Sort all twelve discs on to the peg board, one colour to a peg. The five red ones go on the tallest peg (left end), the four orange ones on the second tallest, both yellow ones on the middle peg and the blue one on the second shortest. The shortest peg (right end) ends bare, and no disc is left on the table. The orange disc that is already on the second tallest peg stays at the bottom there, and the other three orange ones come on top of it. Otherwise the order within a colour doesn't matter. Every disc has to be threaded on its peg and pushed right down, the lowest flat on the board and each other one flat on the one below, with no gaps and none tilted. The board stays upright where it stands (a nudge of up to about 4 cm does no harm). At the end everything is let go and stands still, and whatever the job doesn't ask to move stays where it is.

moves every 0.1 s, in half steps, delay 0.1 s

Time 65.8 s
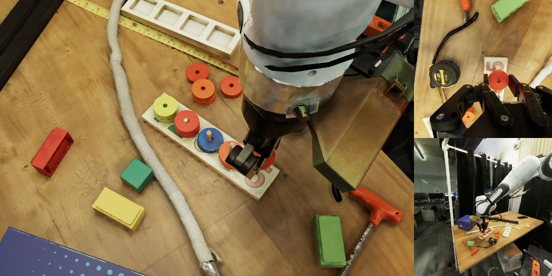C563 R518622305501600501440502420036e571498394

R498506498
R498506498
R498506496
R496506496
R497504494
R496506496
R498506496
R498506496
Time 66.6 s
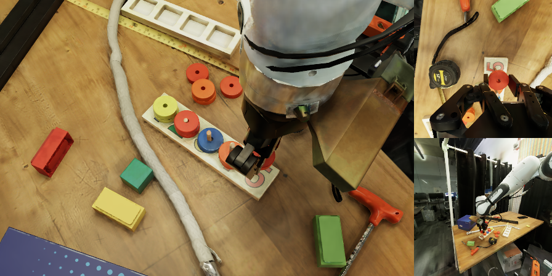C563 R518622304501600500440501420036e571498394

R498504498
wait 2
R498502498
R498504498
R498504498
R500504498
R500506498
R500506498
R500508498
R500508498
R500508498
R500508500
R500508500
R500508500
R500508500
R500508500
R500508500
R500508500
R500498498
R498488498
R498488498
R500488498
R500488498
R500488500
R500488500
R500488500
R500488500
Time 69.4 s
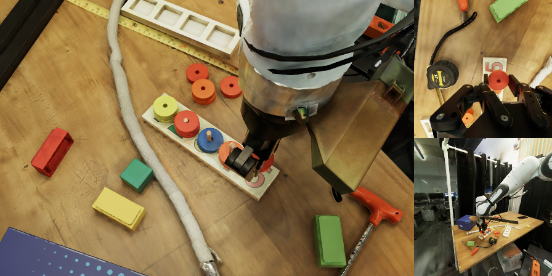C563 R517622303500600500440500420036e570499394

R502490502
R504492504
R503494506
R503496506
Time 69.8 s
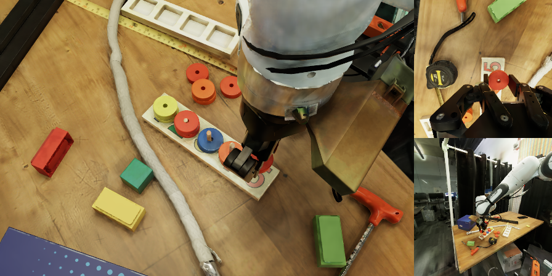C563 R517622303500600500440500420036e570499394

R504496504
R504496504
R502496502
R502496502
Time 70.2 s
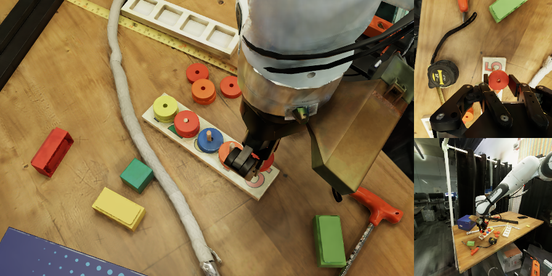C563 R517621303501600500440501420036e571499394

hold
hold
hold
hold
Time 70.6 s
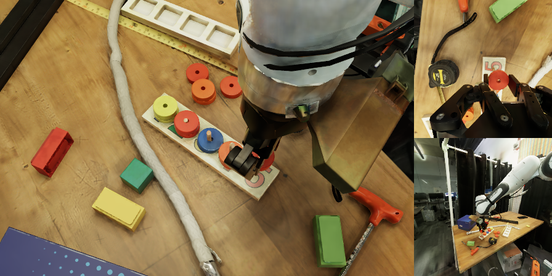C563 R517621304501600501440501420036e571498394

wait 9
R500504500
R500508500
R500508500
R498508498
R498506496
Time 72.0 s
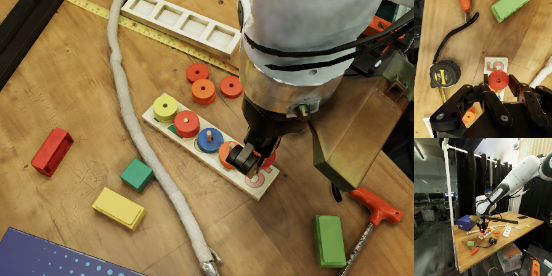C563 R518622304501600501440501420036e571498394

R496506496
R497506494
R497506494
R497506494
R497506494
R496506496
R496506496
R498506496
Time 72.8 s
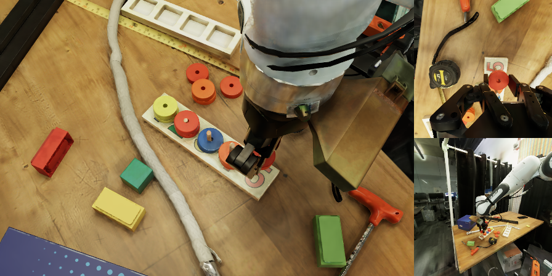C563 R518622304501600500440501420036e571498394

R498506498
R498506498
R498504498
hold
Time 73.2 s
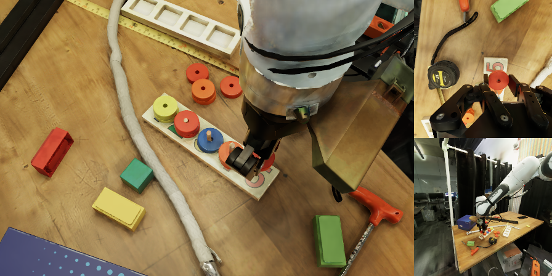C563 R517623304500600500440500420036e571499394

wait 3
R498504498
R498504498
R498506498
R498506498
R498508498
R498508498
R498508498
R498508498
R498508498
R498508500
R498508500
R498508500
R500508500
R500508500
R498498498
R498488498
R498488498
R500488498
R500488500
R500488500
R500488502
R500490502
R502490502
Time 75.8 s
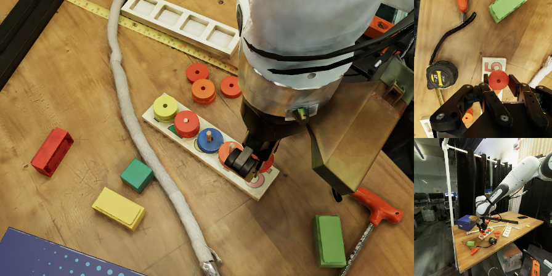C563 R517622303500600500440500420036e570499394

R502492504
R503494506
R503494506
R503496506
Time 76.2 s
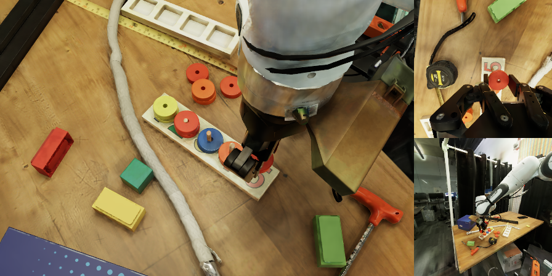C563 R517622303500600500440500420036e570499394

R502496504
R502496504
R502496502
R502496502
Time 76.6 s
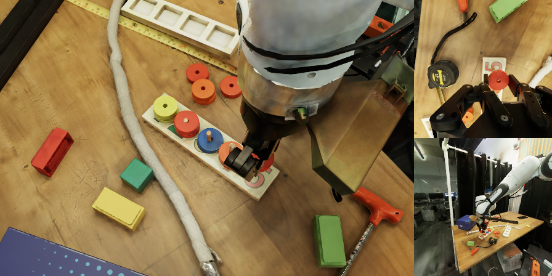C563 R517621303501600500440501420036e571499394

hold
hold
hold
hold
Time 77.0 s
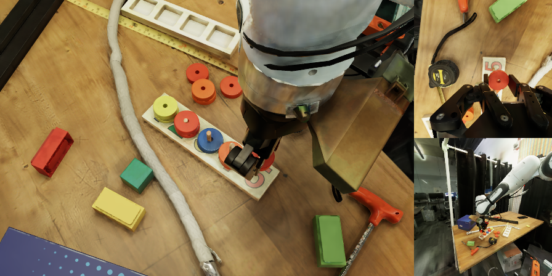C563 R517621304501600501440501420036e571498394

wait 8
R500504500
R500508500
R500508500
R498508498
R498506496
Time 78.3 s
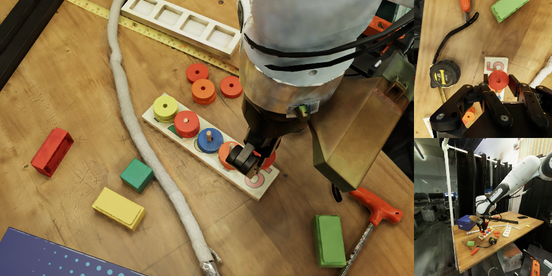C563 R518622304501600501440501420036e571498394

R496506496
R497506494
R497506494
R497506494
R497506494
R497506494
R498506496
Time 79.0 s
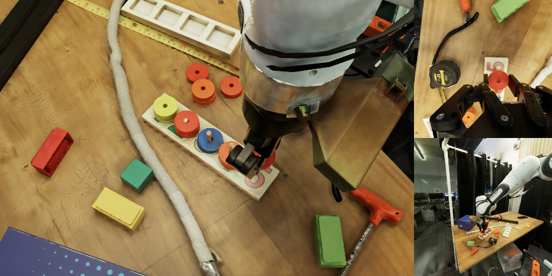C563 R518622304501600500440501420036e571498394

R498506496
R498506498
R498504498
hold
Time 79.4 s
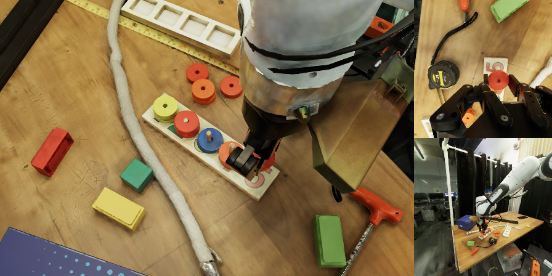C563 R518623304500600500440500420036e571499394

R498502498
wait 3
R498504498
R498504498
R498504498
R498506498
R498508498
R498508500
R500508500
R500508500
R500508500
R500508500
R500508500
R500508500
R500508500
R500508500
R498498500
R498488498
R498488498
R498488500
R500488500
R500490502
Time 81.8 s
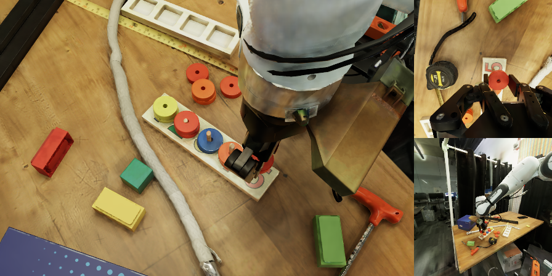C563 R517622303500600500440500420036e570499393

R502490504
R501492506
R503494506
R503494506
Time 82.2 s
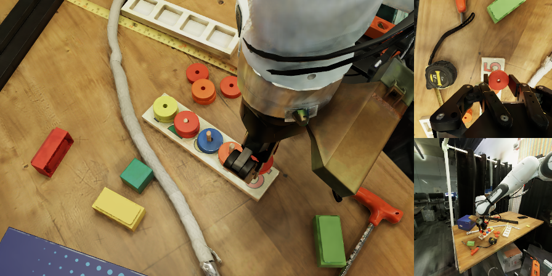C563 R517622303500600500440500420036e570499393

R503494506
R502496504
R502496504
R502496504
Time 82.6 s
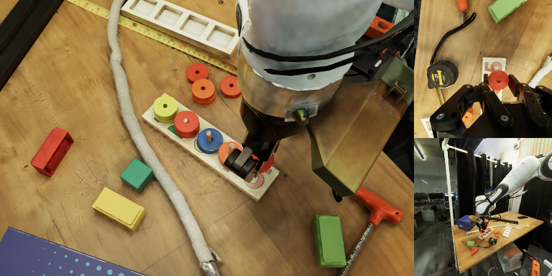C563 R517621303501600500440501420036e570499394

R502498502
R502498502
hold
hold
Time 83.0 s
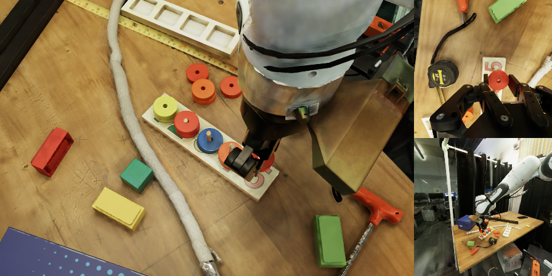C563 R517621303501600501440501420036e571499394

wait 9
R498504498
R498508498
R498508498
R498510496
R496508496
R497508494
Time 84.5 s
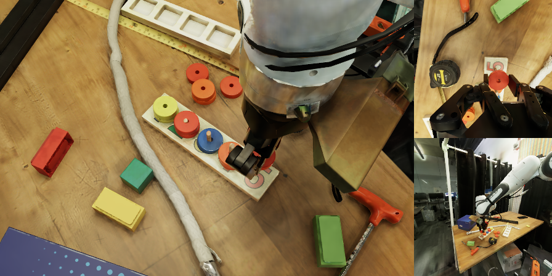C563 R518621304501600501440501420036e571498394

R497508494
R497508494
R495508494
R495508494
R495508494
R497508494
R496506496
R498504498
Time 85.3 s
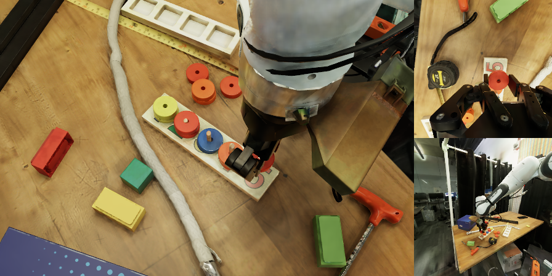C563 R517623304500600500440501420036e570499393

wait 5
R498502498
R498504498
R498504498
R498504498
R498506498
R498506498
R498508498
R500508500
R500508500
R500508500
R500508500
R500508500
R500508500
R500508500
R500508500
R500498500
R498486500
R498488500
R500488500
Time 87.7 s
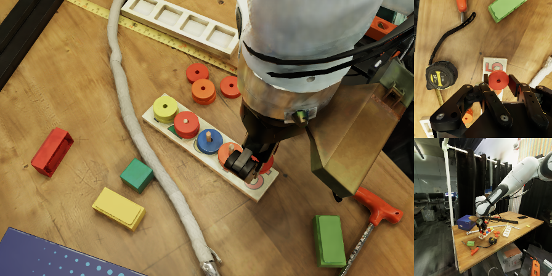C563 R517623303500600500440500420036e570499393

R500488502
R500488504
R500488504
R500488504
R502488504
R502488504
R501490506
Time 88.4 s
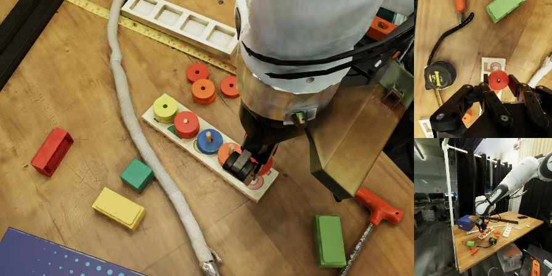C563 R516622302500600500440500420036e570499393

R503492508
R503494508
R503494506
R501494506
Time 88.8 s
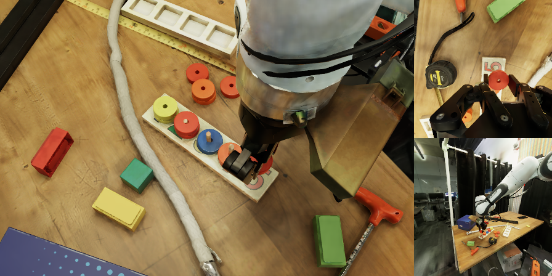C563 R517621303500600500440501420036e570499393

R502496504
hold
hold
R502504502
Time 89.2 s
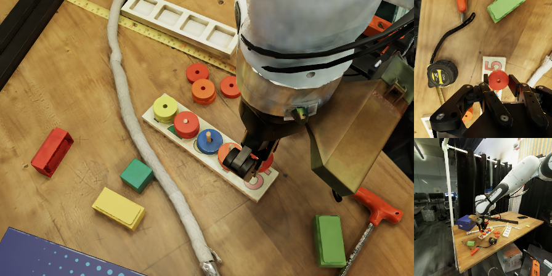C563 R517621303501600500440501420036e570499394

R502504502
R502504502
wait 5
R498502498
R498506496
R498508496
R498508496
R498508496
R498508496
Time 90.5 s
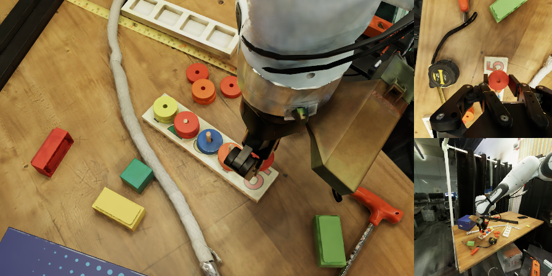C563 R517622304501600501440501420036e570499394

R497508494
R497506494
R497506492
R497506494
R498508496
R498508496
R498506496
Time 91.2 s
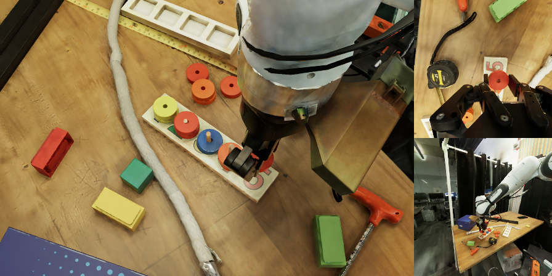C563 R517622303500600500440500420036e570499393

R498504496
R498502498
R498502498
hold
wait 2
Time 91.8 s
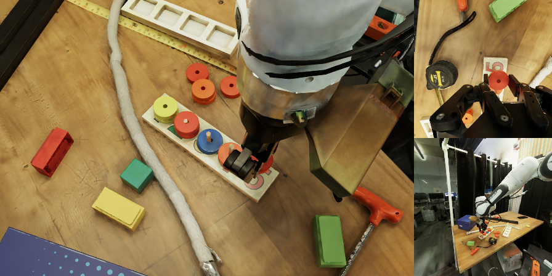C563 R517623303500600500440501420036e570499393

hold
R498500498
hold
R500502498
hold
R500504500
R500504500
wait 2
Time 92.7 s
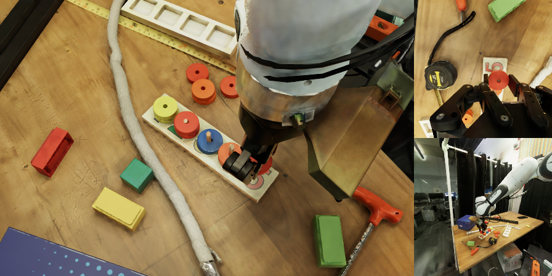C563 R517624303500600500440501420036e570500392

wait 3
R502516500
R504532502
R504544504
R506552505
R505548506
